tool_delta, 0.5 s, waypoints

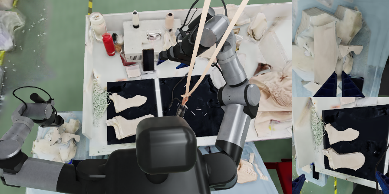R 87 793 497, -49 86 13, 87 48 10, 103. L -512 1114 308, -6 100 7, 99 5 10, 9. Camera 1214, -1 92 40, 100 2 0

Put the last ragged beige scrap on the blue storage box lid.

R500500500500500500500 L490449589504501499491
